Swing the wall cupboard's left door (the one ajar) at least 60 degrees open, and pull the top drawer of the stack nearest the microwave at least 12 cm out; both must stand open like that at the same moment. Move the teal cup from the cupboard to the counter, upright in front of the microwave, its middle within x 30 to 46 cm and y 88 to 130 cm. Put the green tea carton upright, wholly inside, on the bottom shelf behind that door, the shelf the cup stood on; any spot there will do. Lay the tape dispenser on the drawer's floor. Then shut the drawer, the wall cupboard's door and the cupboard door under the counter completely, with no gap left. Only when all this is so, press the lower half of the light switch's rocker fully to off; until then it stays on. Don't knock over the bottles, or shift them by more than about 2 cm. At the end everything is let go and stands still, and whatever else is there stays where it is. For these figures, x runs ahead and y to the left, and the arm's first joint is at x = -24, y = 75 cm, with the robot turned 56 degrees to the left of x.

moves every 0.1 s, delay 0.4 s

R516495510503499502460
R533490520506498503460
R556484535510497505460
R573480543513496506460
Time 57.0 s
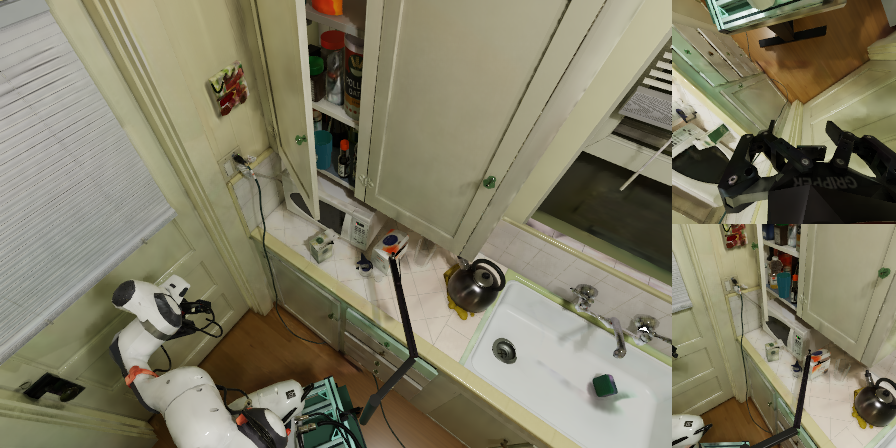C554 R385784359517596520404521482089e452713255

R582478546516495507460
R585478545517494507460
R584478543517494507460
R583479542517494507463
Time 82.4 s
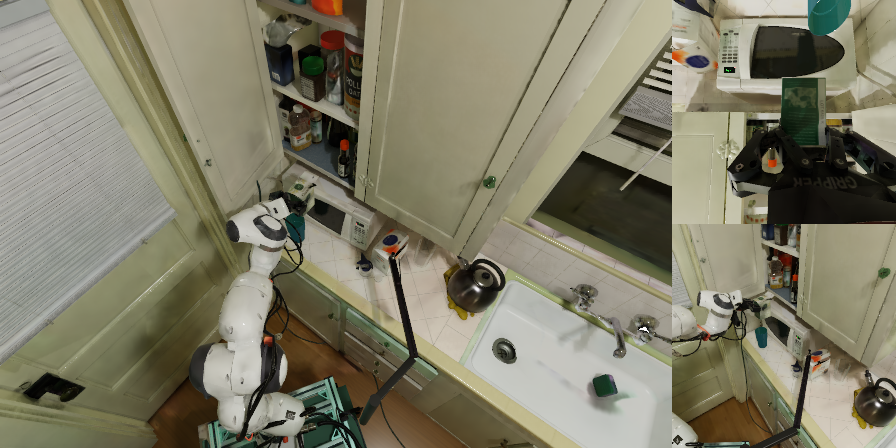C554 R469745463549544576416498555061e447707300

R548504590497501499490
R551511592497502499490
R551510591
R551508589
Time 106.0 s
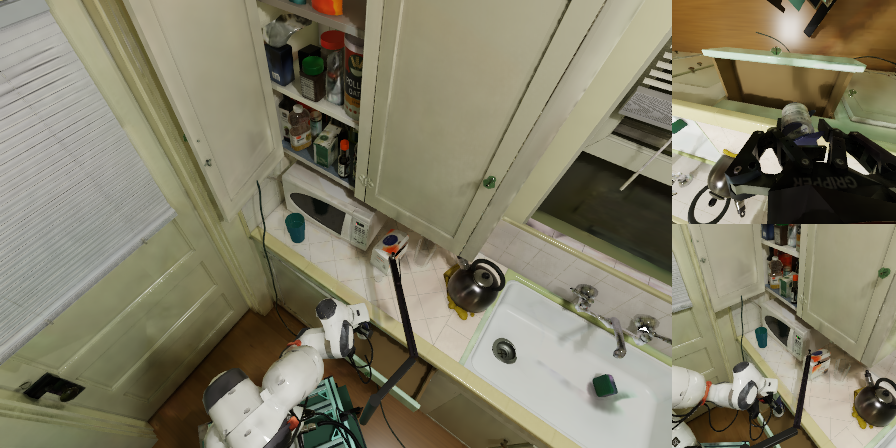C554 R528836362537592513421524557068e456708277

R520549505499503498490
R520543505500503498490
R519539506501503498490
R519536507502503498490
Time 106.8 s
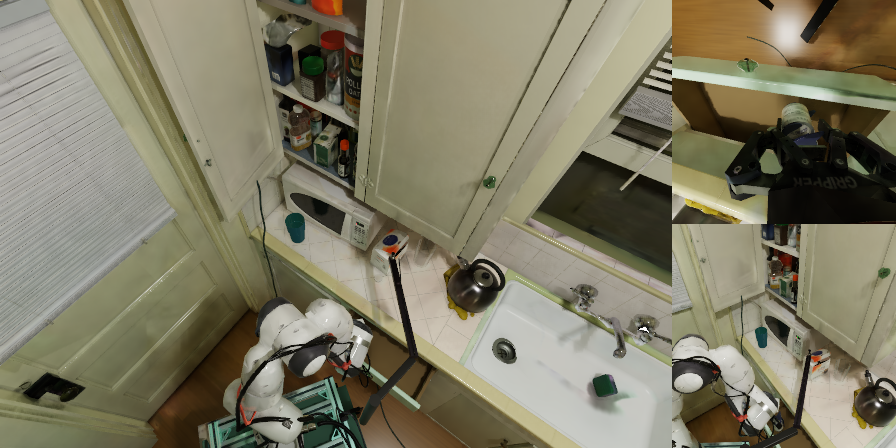C554 R527874361534594510421523557067e475719322

R523503506502502493490
R523500505502502493490
R522499504502502493490
R522499504501502493490
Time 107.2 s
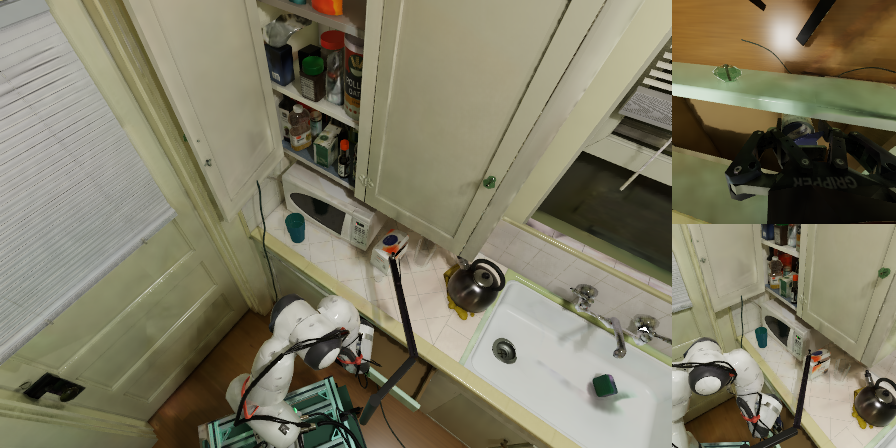C554 R526883362531594509420521557068e482725327

R522499504501502493490
R522499504501502493490
R522499504501502493490
R522499504501502493490
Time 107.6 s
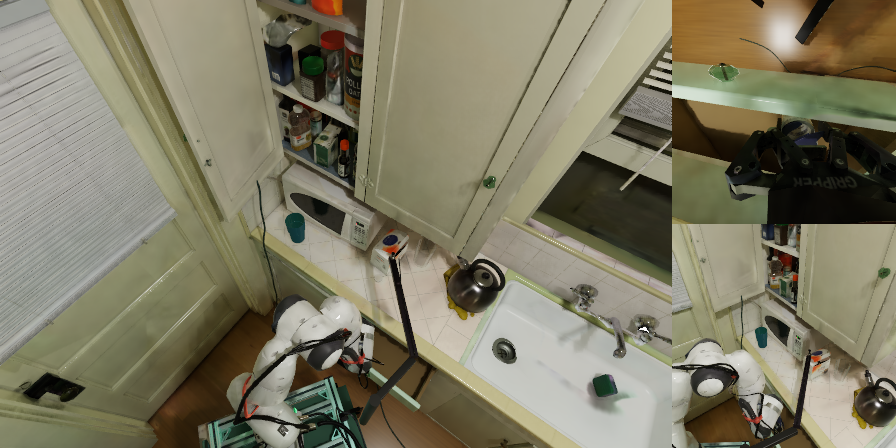C554 R527884362531594510420520557067e484726326

R516499503501502493522
R511499502501502493522
R509481502501502493522
R509461501501502493515
R511444500501502493506
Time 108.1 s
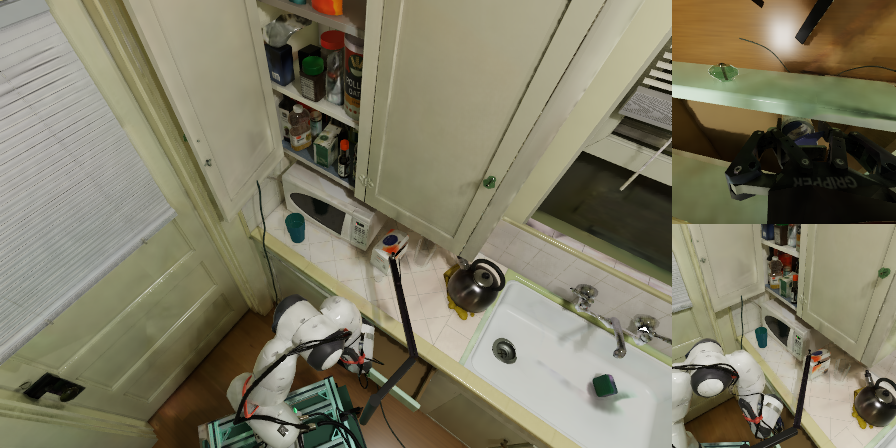C554 R527884362531594510420520557067e484726327

R509431499502501493500
R504427496502501494500
R499428492502501495500
R480443469497502496460
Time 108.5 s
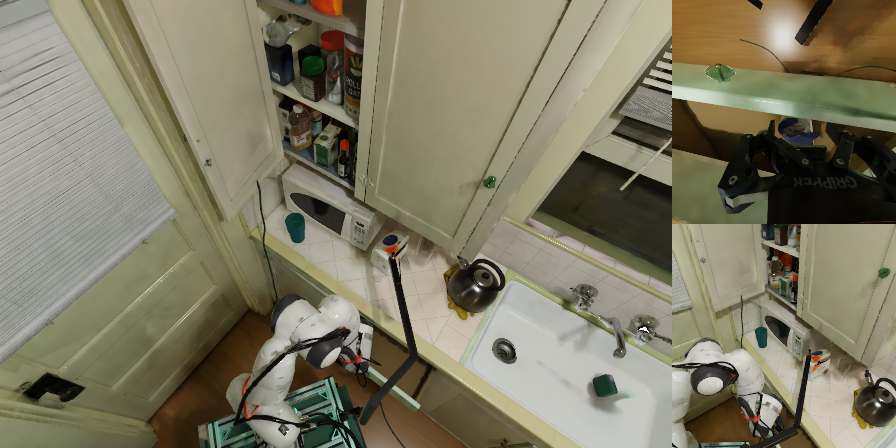C554 R526882363532594509421521558089e480723325

R465457445492503496460
R449474425488504496460
R441484416486504497460
R455507436489504497460
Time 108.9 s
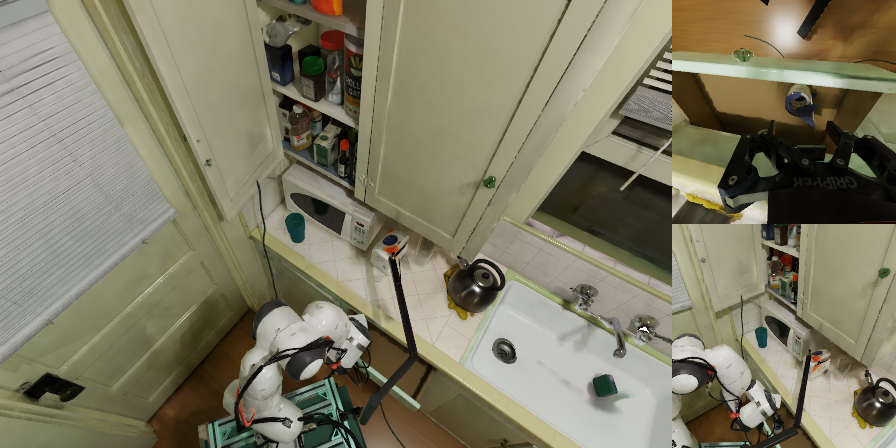C554 R527867365534593510422522558088e471716316

R471526460493503497464
R492543485496502496474
R508556500497503495483
R518552516499502496493
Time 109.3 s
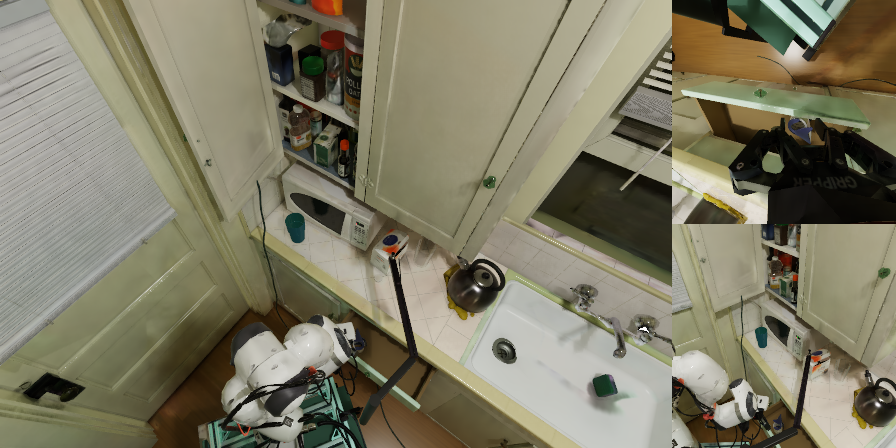C554 R514864348534594499423529557052e463709300

R524545526501501496500
R528529531503500495500
R529514532504500494500
R536503541507499493500
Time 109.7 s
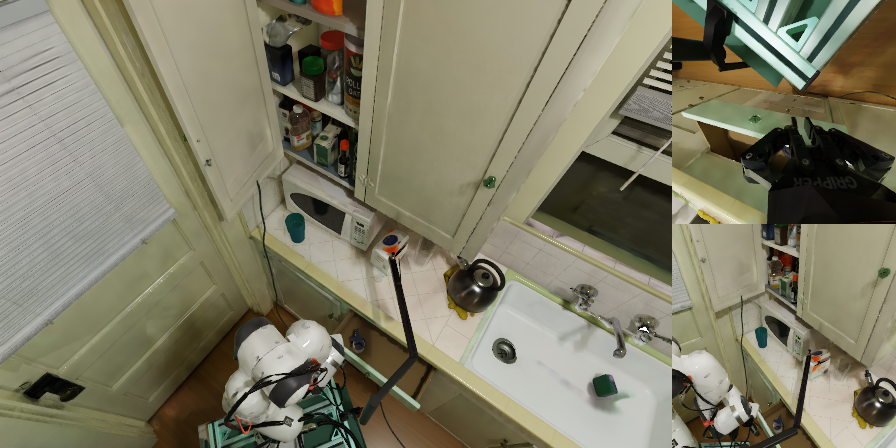C554 R506873340535593495424532556021e465711307

R541496550510498491500
R546494558512497490500
R553492568513497488500
R557491574514496487500
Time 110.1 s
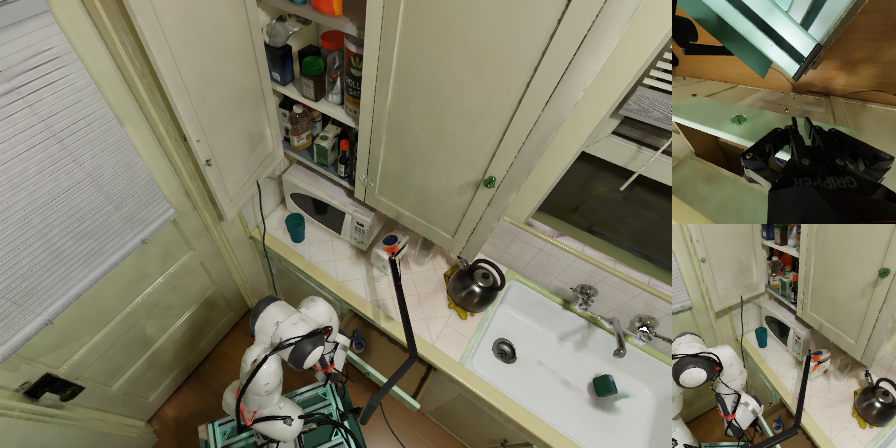C554 R510883347537593495424533555020e471719324

R559490577514496486500
R553490567512497488500
R547490556510498489500
R540490542508499491500
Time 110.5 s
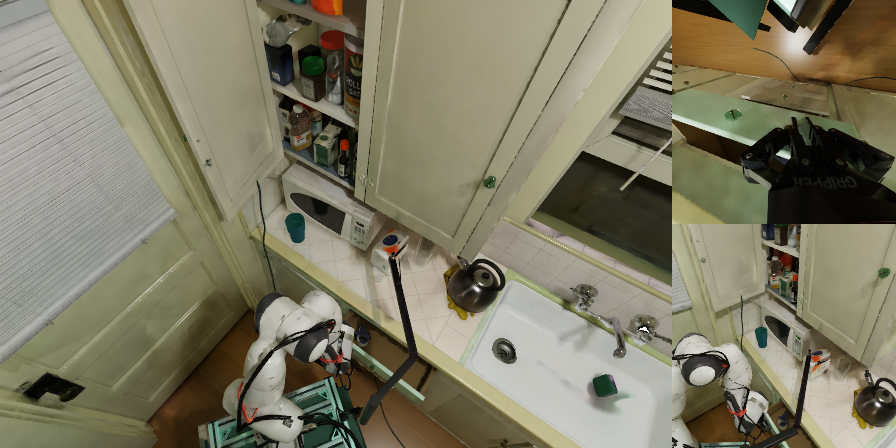C554 R517884358541591503423532556020e473722329

R534489531506500492500
R531489524505500493500
R530488522504501493500
R529488521504501494500
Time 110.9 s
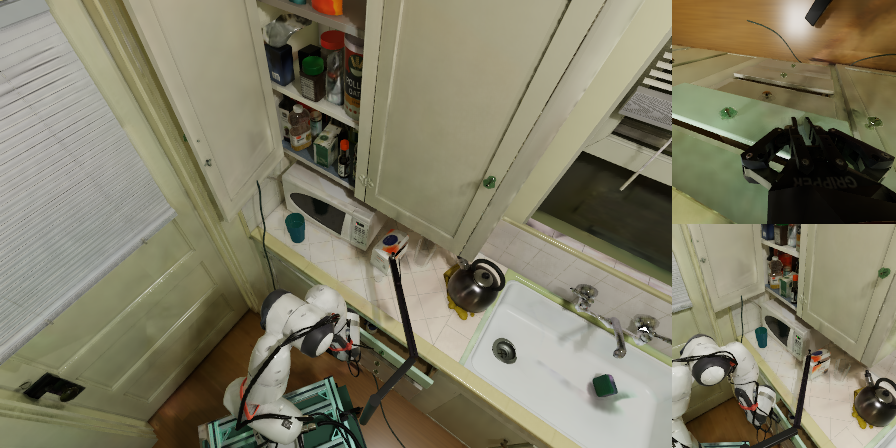C554 R525884373545588512423532555020e476726333

R529488522504501494500
R529488522503501494500
R529488522503501494500
R527488519503500494500
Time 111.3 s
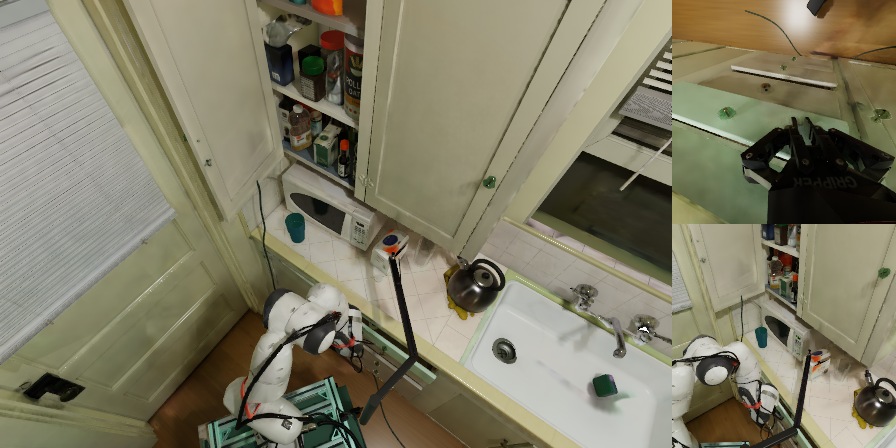C554 R528885377546588514423532555020e477728335

R525488516502500495500
R523488513502500495500
R522488512502500495500
R521487511502500495500
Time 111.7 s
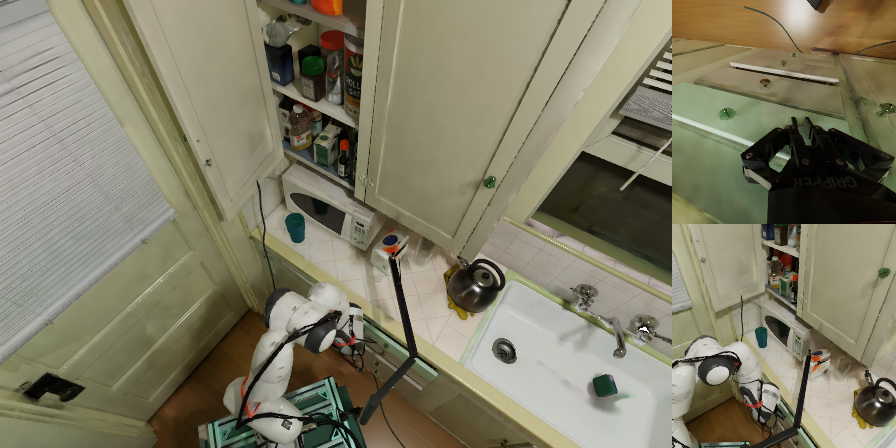C554 R530885380547587514424532556020e478729336

R521487511502500495500
R521487511502500495500
R521487511502500495500
R503486501502500495500
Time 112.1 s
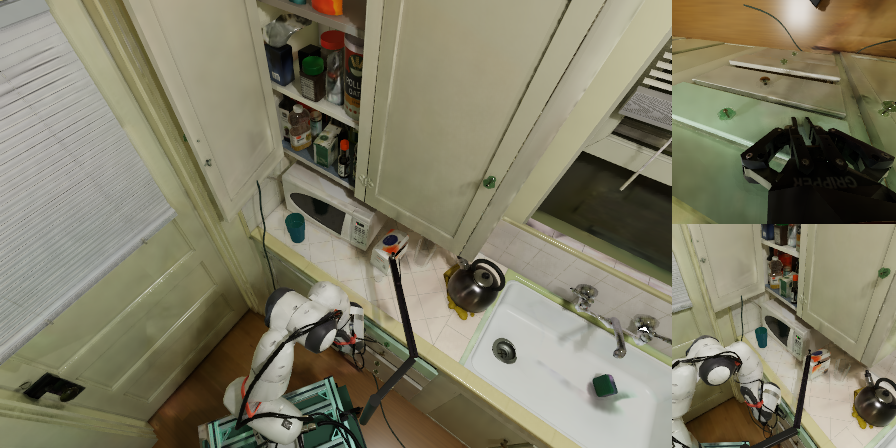C554 R531885381547587514424532556020e478729336

R485484492502500495500
R459484501505500496500
R437483512509500497500
R427481532513500498500
R427480546515499498500
R439481554516500498500
R451483556515501498500
R478486549512502498500
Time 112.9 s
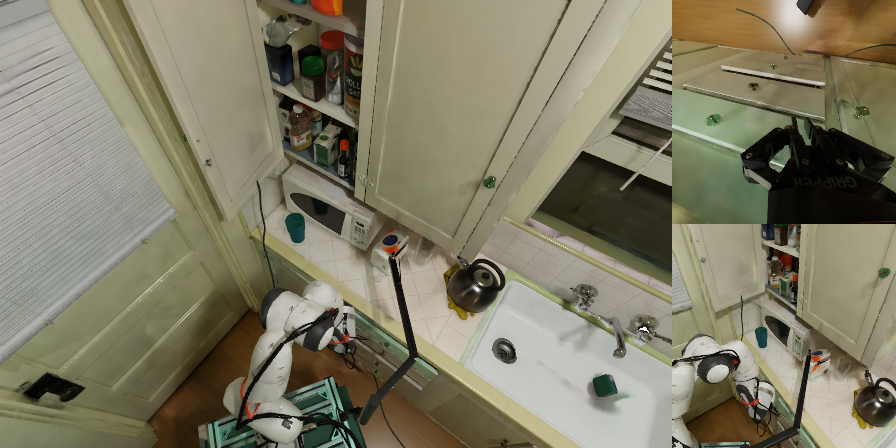C554 R517886383544588517422528556020e475728336

R500488544508503497500
R516491532505503496500
R520495522503503496500
R519498516502502496500
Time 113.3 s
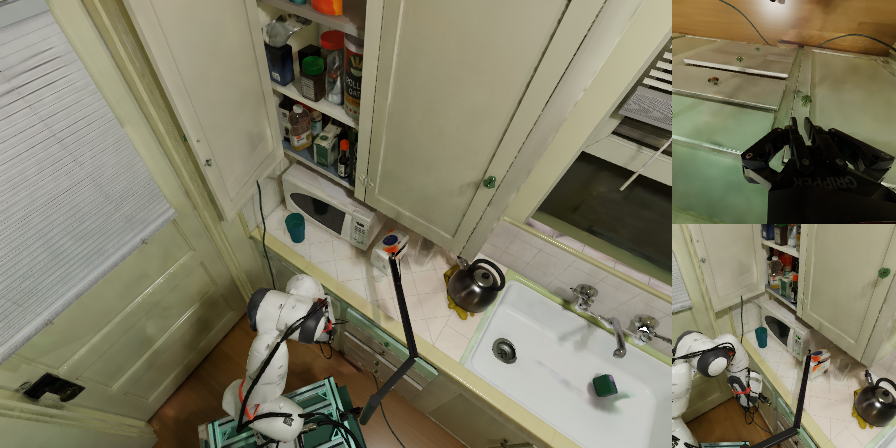C554 R494884399540587529420519556020e468727338

R519498512501502497500
R520497511501501497500
R520496512501501497500
R519495512501501497500
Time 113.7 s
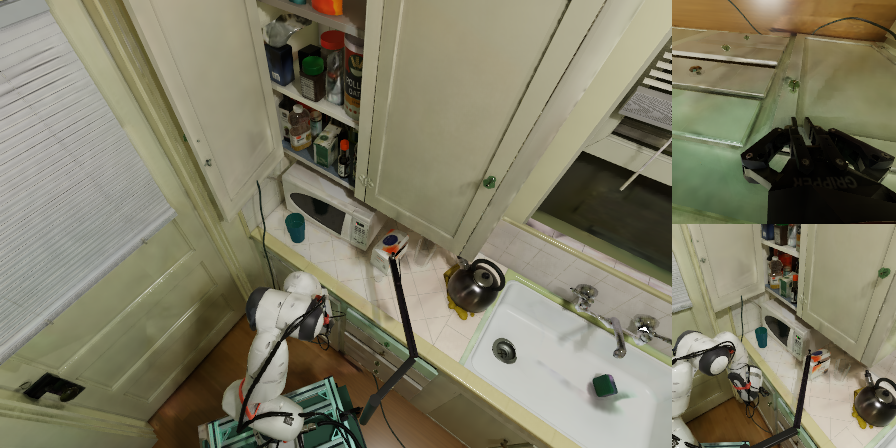C554 R493882408541585533420516559020e467728339

R518495512
R515495509
R514495507
R515494507
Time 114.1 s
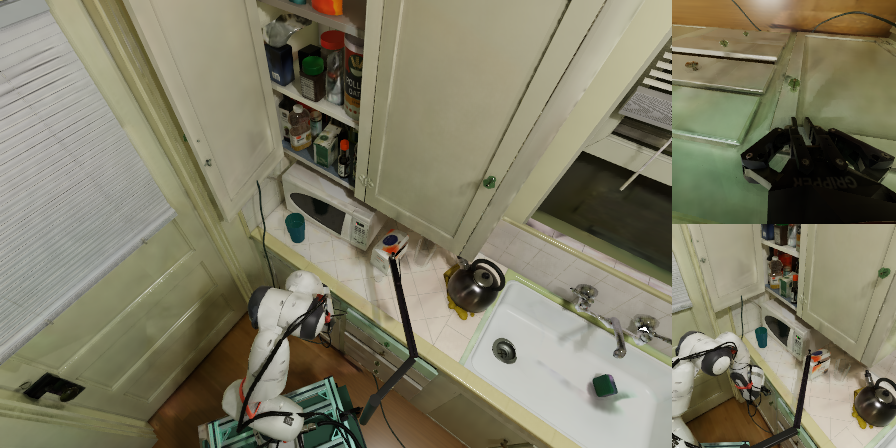C554 R496883411542585533421516559020e468729341

R515493507
R515493507
R515493507
R515493507501501497500
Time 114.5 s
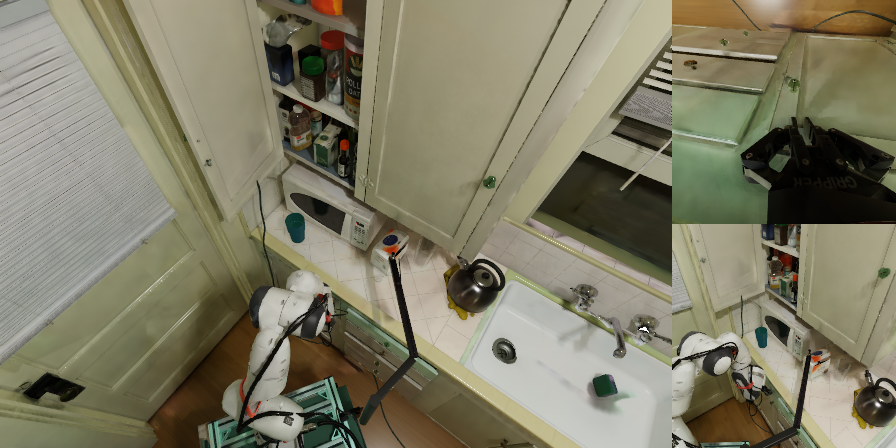C554 R496884412542585532421516559020e468730341

R515493507501501497500
R500486495501500497500
R486479483502500497500
R464464471503500497480
R445450460504500497480
R438429471509499496482
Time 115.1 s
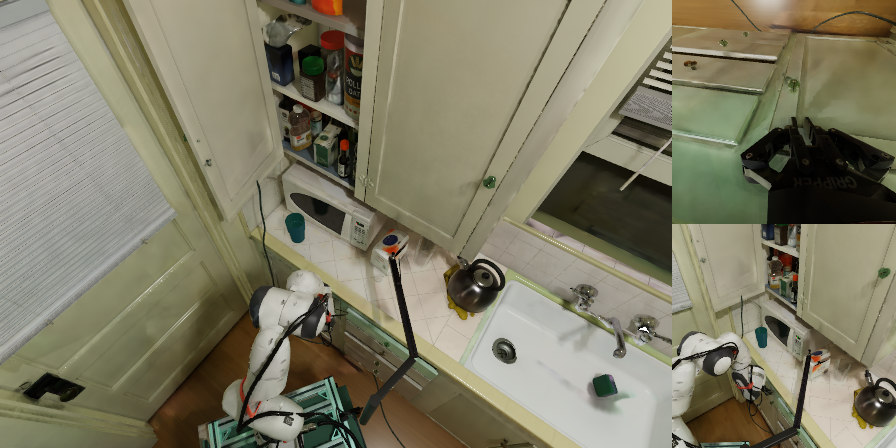C554 R496884412541585532421516559020e468730341

R441414483514499495493
R448404495517499495500
R453402500518499495500
R455404502517500494500
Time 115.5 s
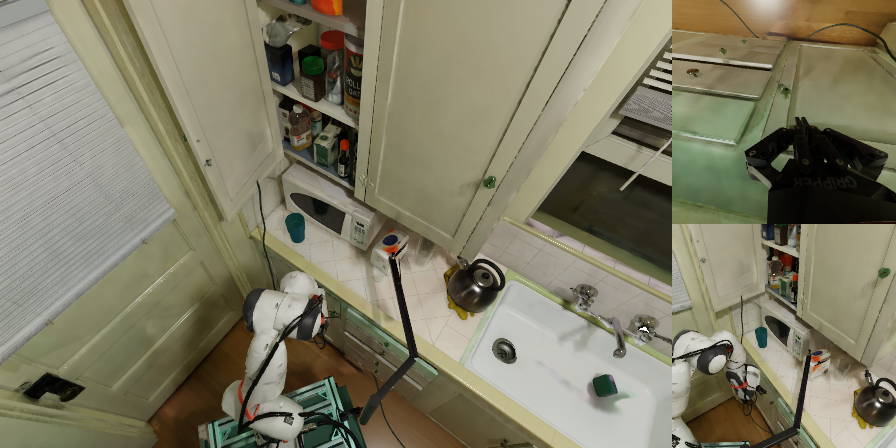C554 R485879407538586533419514557004e464725336

R455407502516500493500
R454410501515500492500
R454412500515500492500
R454414500514501491500
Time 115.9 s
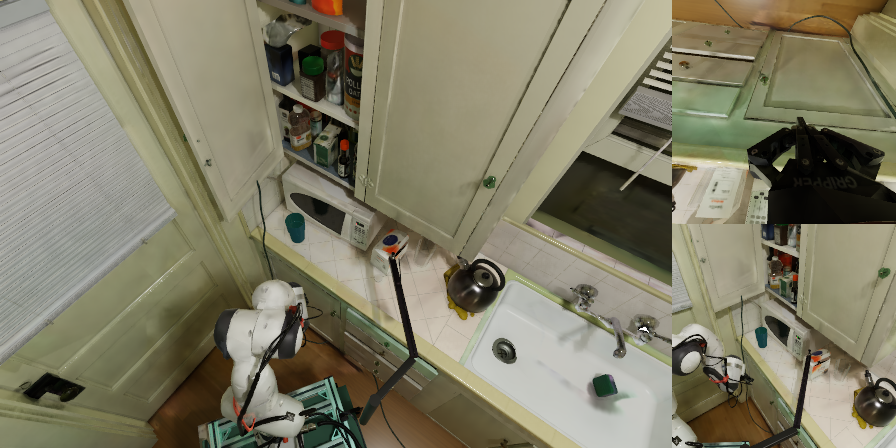C554 R465856410536581546417506555000e453713318

R455416500513502491500
R454418500512503490500
R453418502512504490500
R452419505512504490500
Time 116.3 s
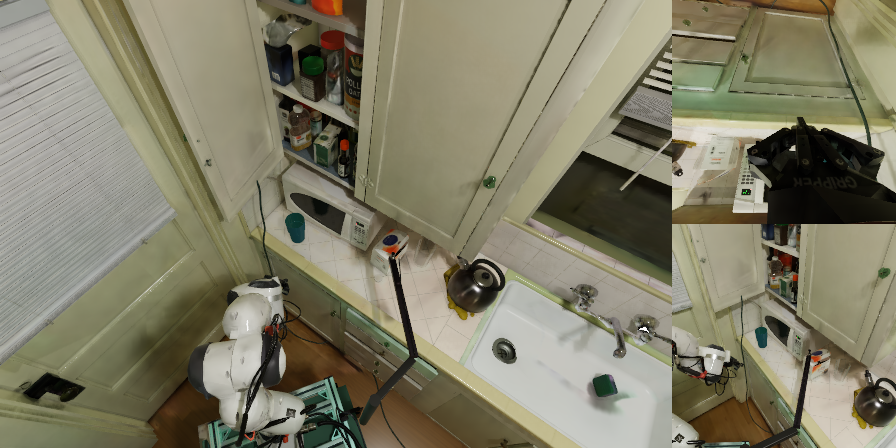C554 R447831416537573557416500554000e445707299

R450420508511505491500
R450421510511505491500
R449422511510505491500
R448423512510506491500
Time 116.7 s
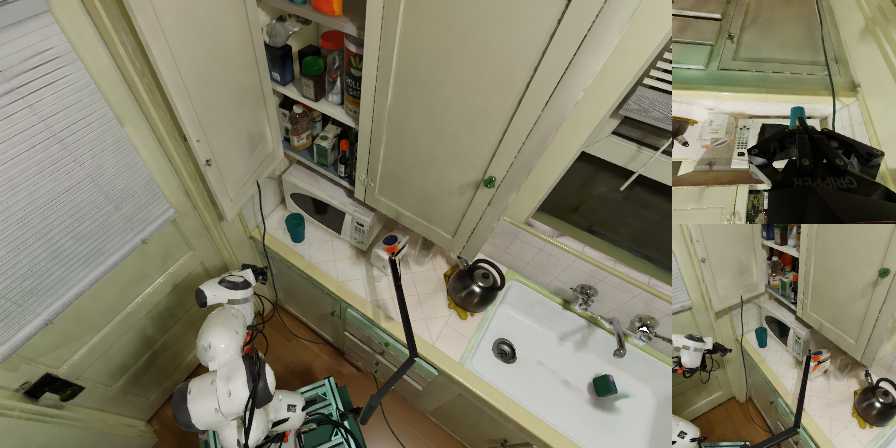C554 R428805419542562566416499555000e441707285

R447426514509506492500
R445429520506506494500
R444432526504505496500
R448436535502505497500
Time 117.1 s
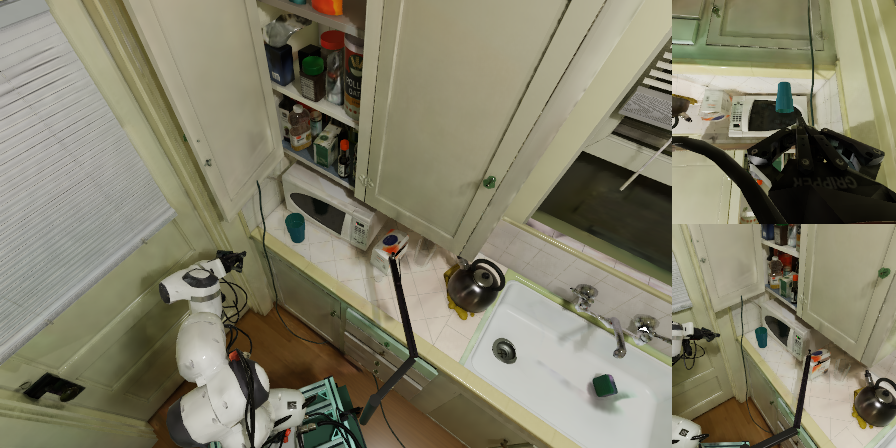C554 R412784422548552571417499556000e439707282

R453440542501504499500
R481458551500504499500
R507474557500504499500
R527489547500505498500
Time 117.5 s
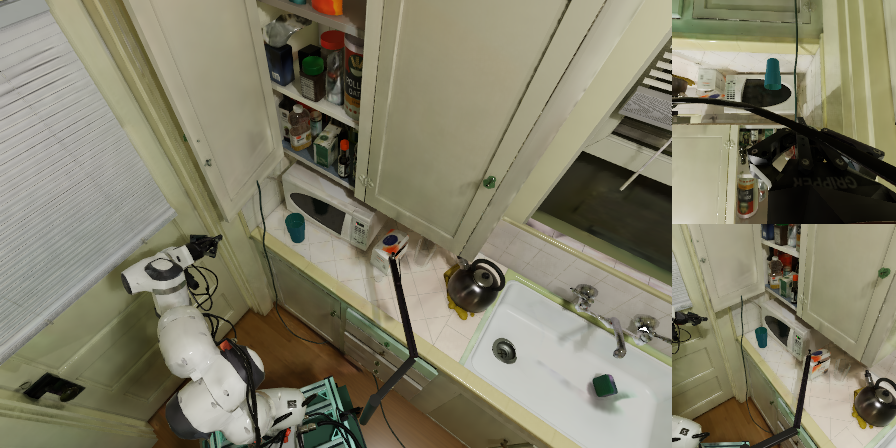C554 R395761427552543574418499558000e436707289

R537495533501505498500
R535495511502504498500
R532493494502504498500
R535492482503505498500
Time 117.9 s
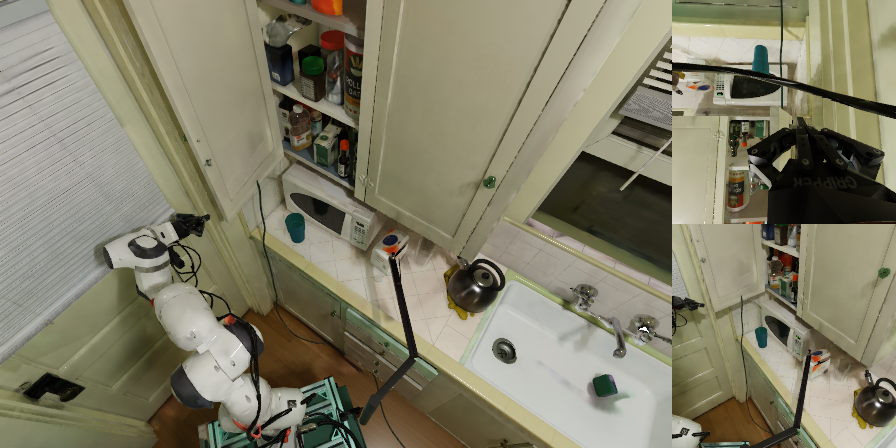C554 R388750441552544573419499559000e434709303

R542493473503506498500
R551493469503507498500
R560493467503509498500
R567493469503508498500
